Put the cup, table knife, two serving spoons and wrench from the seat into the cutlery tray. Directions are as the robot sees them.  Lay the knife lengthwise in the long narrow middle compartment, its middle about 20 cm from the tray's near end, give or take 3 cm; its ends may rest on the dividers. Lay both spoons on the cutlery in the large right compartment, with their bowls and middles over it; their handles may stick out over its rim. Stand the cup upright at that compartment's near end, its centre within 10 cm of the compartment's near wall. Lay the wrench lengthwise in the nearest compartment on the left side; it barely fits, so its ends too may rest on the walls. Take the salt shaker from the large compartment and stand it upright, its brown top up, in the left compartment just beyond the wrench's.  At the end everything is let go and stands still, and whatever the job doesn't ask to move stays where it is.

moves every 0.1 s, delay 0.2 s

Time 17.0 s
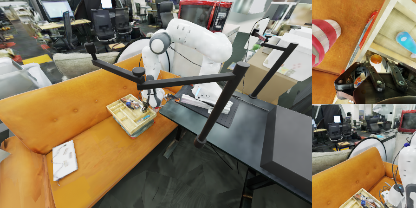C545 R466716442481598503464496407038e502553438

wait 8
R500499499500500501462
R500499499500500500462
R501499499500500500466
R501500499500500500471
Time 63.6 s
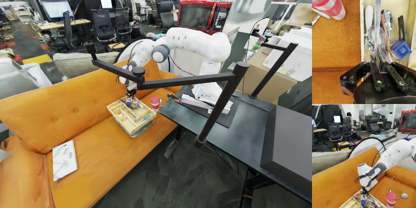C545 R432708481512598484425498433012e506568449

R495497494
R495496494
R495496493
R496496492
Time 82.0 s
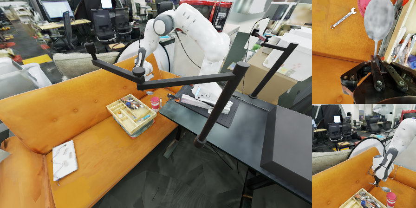C545 R458691495502600496442498419008e512534457

R453509483501518499492
R461510487501514500492
R458510486501514500492
R456511484501516500492
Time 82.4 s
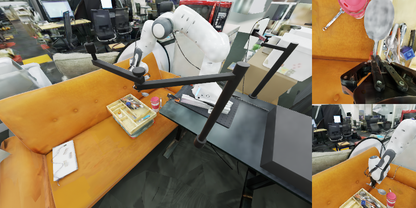C545 R448690490502600496432498426008e509537452

R451511482501518500492
R459511485502514500492
R464521485502512500492
R470530487502511500492
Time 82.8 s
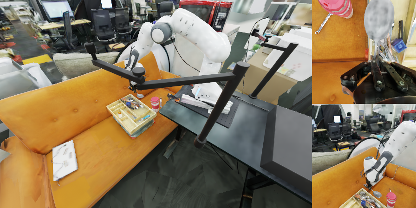C545 R436690485502600495423499436008e506542448

R473534489501510500492
R475535490501509501492
R477530491501508501492
R481527493501506501492
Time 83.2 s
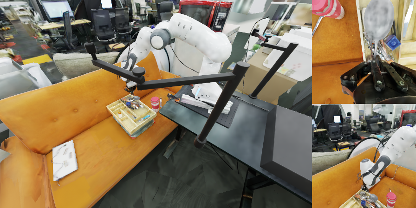C545 R432694482503600495419499441008e504547445

R485524494501505501492
R487522494501504501492
R489521494501504501492
R490520494501503501492
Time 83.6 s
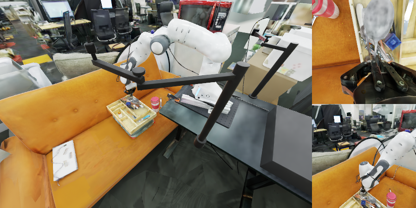C545 R429699481502600495417499444008e504554445

R491520494501503501492
R491518494501503501492
R492515494501503501492
R491513494501504501492
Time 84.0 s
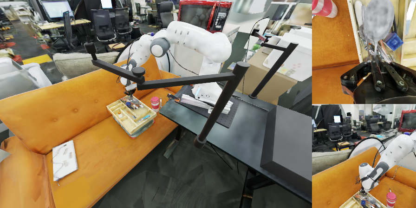C545 R428702481502600495417499444008e504558445

R492511494501504501492
R492510495501503501492
R492509495501503500492
R492509495501503500492
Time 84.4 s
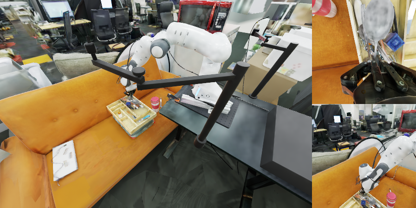C545 R428703481502600496417499444008e504560445

R493509495
R495507495
R498504498
hold
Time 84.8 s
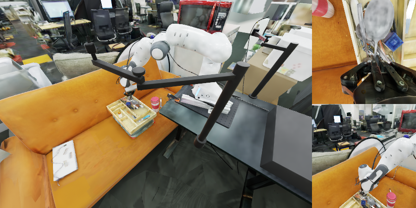C545 R427705480502600496416499446008e503561444

R500498503
R501497502
R501498501
R502499499
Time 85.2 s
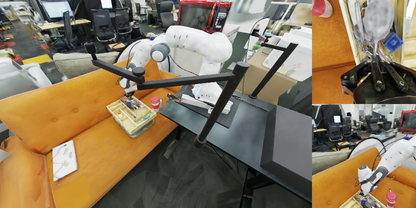C545 R426706480502600497416500446008e503563443

R502499499
R502499499
R501499499
R501499498
R501499498
R501499498
R501499498
R501498498
R501498499
R501498499
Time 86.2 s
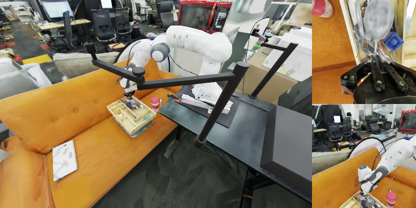C545 R426706480502600497415500447008e503563443

R501498500
R501498500
hold
hold
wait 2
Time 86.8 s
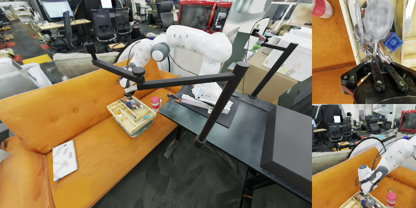C545 R426706480502600496415500447008e503563443

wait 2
R500504500
R500506500
R500507500
R499509501
R499512501
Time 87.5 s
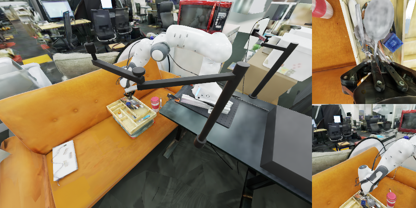C545 R427706479502600496415500447008e503563443

R499512501
R498513502
R497514502
R496514503
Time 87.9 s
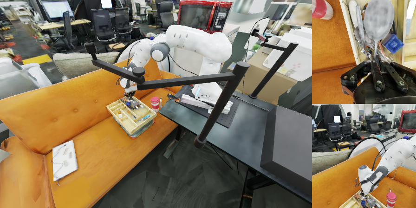C545 R427707479503600496415500447008e503563443

R495515503
R494516503
R493516503
R492516503
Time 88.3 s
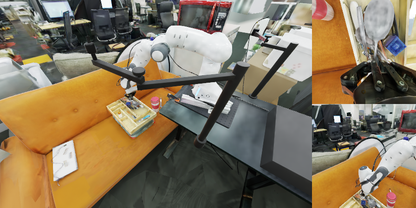C545 R429708479503600495415500447008e503564443

R492516504
R492516504
R492516504
R492515504
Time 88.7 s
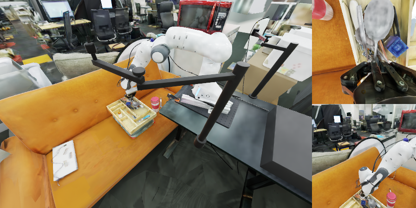C545 R429710478503600495416500446008e504566443

R492513503
R492511503
R493511502
R500500500500500500492
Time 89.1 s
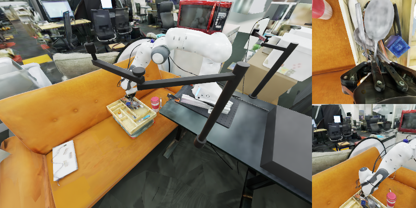C545 R428711479503600495416500446008e504567443

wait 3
R500500500500500500516
R500500500500500500516
R500500500500500500515
R499500500500500500507
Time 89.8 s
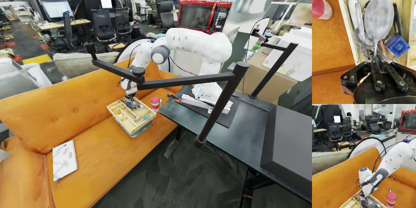C545 R428711479503600495415500447017e504567443

hold
hold
hold
hold
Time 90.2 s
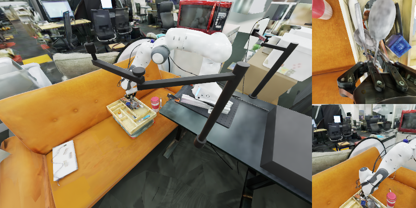C545 R429711479503600495415500447024e504567443

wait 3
R499488500
R499477500
R512463505500503500500
R528453509499505499500
R543461513498508498500
R553471516498510499500
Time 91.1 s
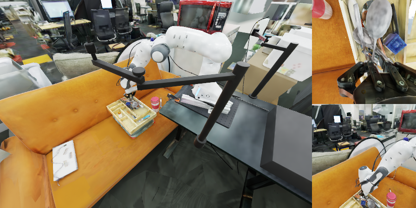C545 R428706480503600495415500448024e504561444

R557483516498511499500
R557495515498511500500
R555502514498511500500
R552506514499511501500
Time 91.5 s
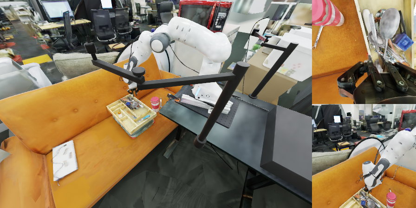C545 R440700485505600493411501455024e504551447

R549509515499510501500
R547511516499510502500
R545512516499510502500
R544514517499510502500
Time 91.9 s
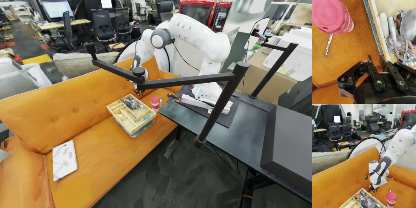C545 R455704489506599490407502463024e507548452

R544516518499510502500
R543519519500510502500
R543522519500510501500
R543525519501510501500
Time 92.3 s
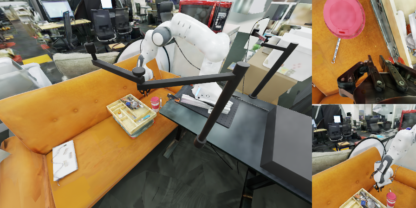C545 R467709492505599487404501471024e509548459

R542526520501510501500
R542527520501510501500
R542527521501510501500
R542527521501510501500
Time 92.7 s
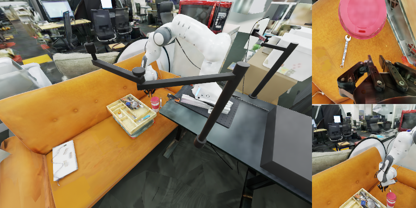C545 R481716497505599484402501480024e514551467

R542527521501510502500
R542528521501511502500
R542528522501511501500
R539529522501510501500
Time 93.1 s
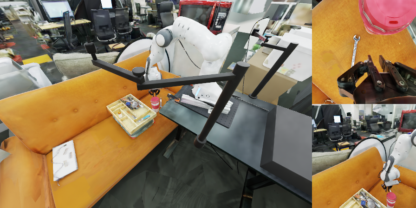C545 R492722501503598482401501488024e518556473

R533528521502508501500
R526527518502507501500
R521524516503506501500
R517521514503505501500
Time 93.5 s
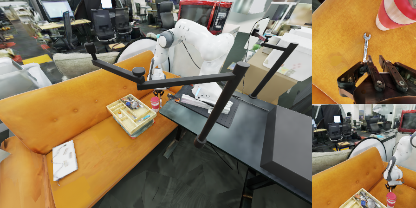C545 R504729505502598479400501496024e524561480

R512520512503504501500
R508518511503504501500
R506518510504503501500
R505517510504503501500
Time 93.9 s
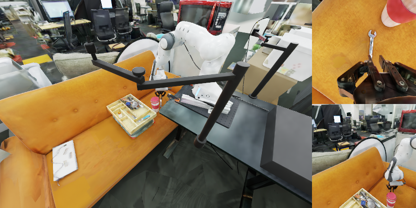C545 R508733506501598478400501499024e527565482

R505517509504502501500
R506517510504502501500
R506516510503502501500
R506513510503502500500
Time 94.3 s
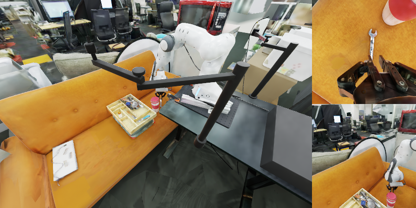C545 R508735506501598479400501500024e527568482

R506510510503502500500
R505508509503502500500
R506506508503502500500
R506506508503502500500
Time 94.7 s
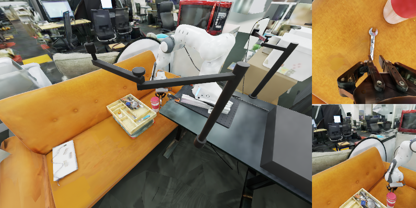C545 R508738507500598479400500500024e528570482

R506505507503501500500
R506504506
R504503504
R502501503
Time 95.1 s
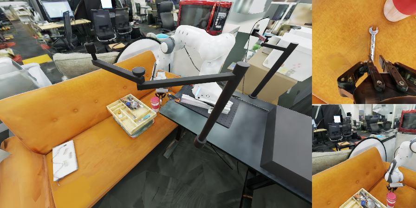C545 R508739508500598480400500501024e528571482

hold
hold
hold
hold
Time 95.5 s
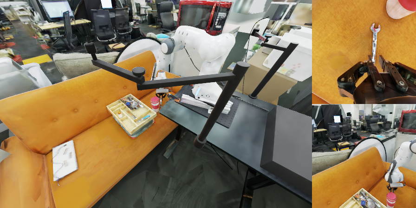C545 R509739509500598481400500501024e528572481

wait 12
R500502499
R500505498500501500500
R500507498
R500510498500502500500
R500512498
R499513499
R498515501500503500500
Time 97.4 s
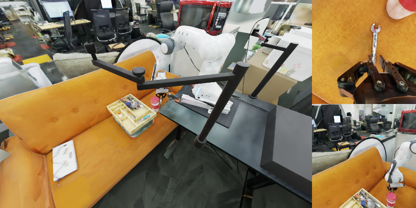C545 R510740508500598481400500501024e528573481

R497516502
R497516502
R497515501
R497514501
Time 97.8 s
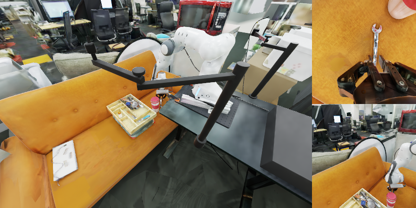C545 R510742508500598481400500502024e528574481

R497513501
R497513502
R497513501
R497513501
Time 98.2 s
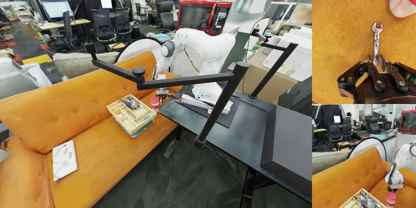C545 R510744508500598482400500502024e529577480

R498511501
R498509501
R498507501
R498506501
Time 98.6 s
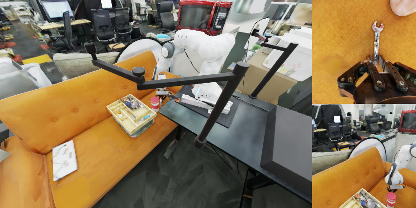C545 R510746508500598482400500502024e529579480

R498506500
R498506500
R500500500500500500500
hold
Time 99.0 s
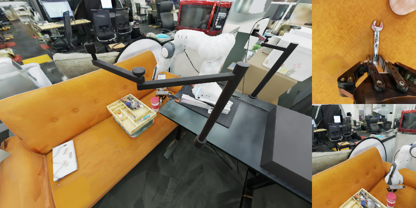C545 R510746508500598482400500504024e529579480

hold
hold
R500504500500500500476
R500507500500500500476
R500507500500500500479
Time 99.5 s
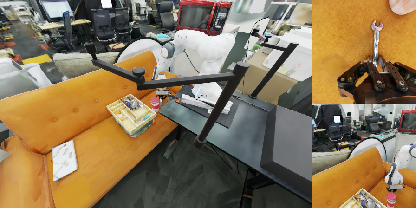C545 R510746509500598482400500504023e529579480

R499507499500500500488
R499492499500500500489
R499476499500500500489
R499454498500498500489
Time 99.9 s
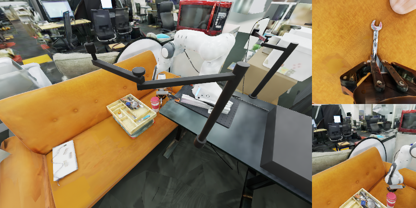C545 R510746509500598482400501504011e529578480

R499432498500497500490
R500415496501494500490
R502428494500495500490
R505424490500493500490
R507422487501491500490
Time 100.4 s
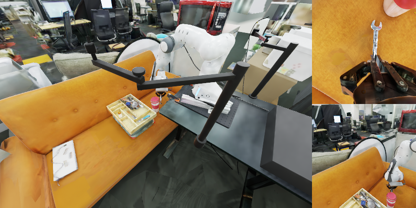C545 R508734511500599483400500502011e527567481

R507415486502489500490
R507431487501491500490
R503428482501490500490
R501426479502488500490
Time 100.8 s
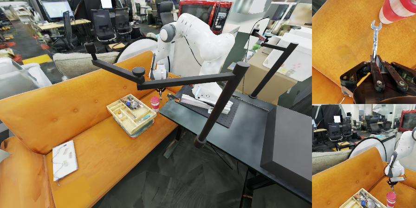C545 R507716511500599485400500496011e526549481

R493424469503486500490
R484423460503484500490
R480435455503485500490
R480449454503486500490
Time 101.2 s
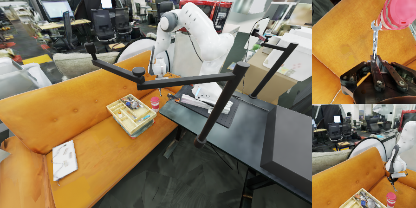C545 R503697505501599487401499486011e524531474

R483461456503488499490
R492473470503492499490
R491480472503493499490
R487485472503494500490
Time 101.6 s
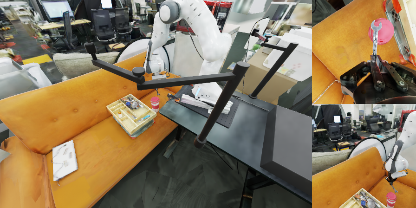C545 R494686493502599488403498474011e522521464

R482487467503493500490
R485488474503495501490
R482489470503495501490
R480490469502495501490
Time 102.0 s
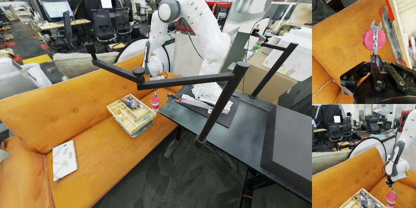C545 R489684485503599490405499468011e519519457

R476491464502494501490
R481492472502495501490
R478493471502495501490
R476494470502494502490
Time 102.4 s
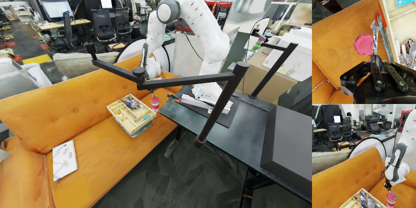C545 R482684474503600491407500463011e515518450

R472494468502494502490
R477495475502495502490
R476497473502495502490
R475498471502495501490
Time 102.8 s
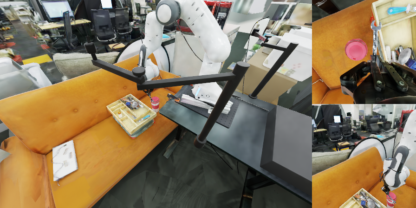C545 R476684466503600492409499459011e513519444

R471500468503494501490
R477501476502495501490
R477502474502495501490
R476503474502495501490
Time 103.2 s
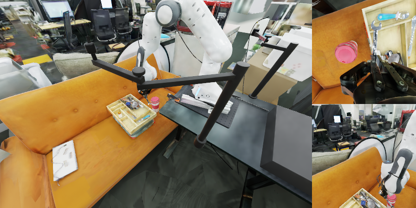C545 R468683457502600494411499454011e511519437

R472503472502494501490
R478502478502495500490
R477503475502495500490
R476503473502495499490
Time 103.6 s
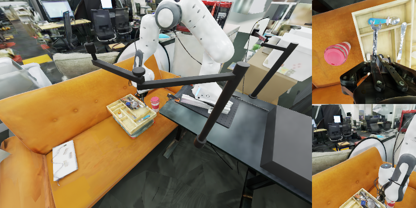C545 R461684448500600495413498450011e509521430

R473503468501494499490
R478502475501495499490
R477503474501495499490
R476503474501495499490
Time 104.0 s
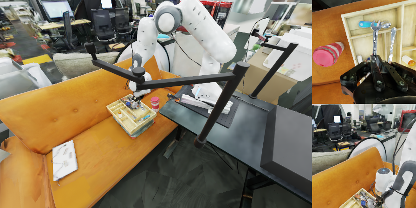C545 R454684439499600497416498446011e507523423

R472503470501494499490
R478503476501495499490
R477503474501495499490
R476504473501495499490
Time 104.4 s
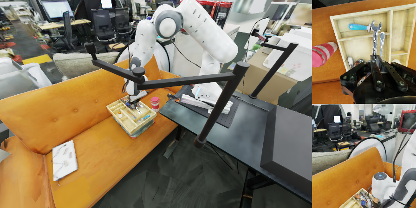C545 R446685429499600498419498441011e506526415

R472504470501494500490
R478503477501495500490
R478509476502495499490
R477514475502495499490
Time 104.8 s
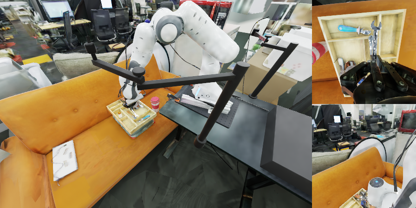C545 R438685420497600498422497437011e506529410

R473518471502495499490
R479515478502496499490
R483523484501497499490
R488528491
